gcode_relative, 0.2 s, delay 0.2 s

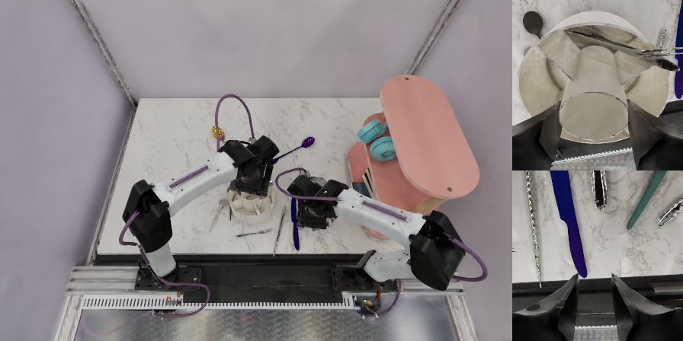R 155 -136 76, 23 1 -97, -9 -100 -3, 35. L 241 46 145, 26 -9 -96, -24 -97 2, 63. Camera -144 24 956, 50 1 -87, 0 -100 -1

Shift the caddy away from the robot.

T1 G91 G1 X0.0 Y0.0 Z0.0 A0.0 B0.0 C0.0 S35.0
T2 G91 G1 X29.0 Y-6.4 Z-0.4 A0.0 B0.0 C2.5 S22.2
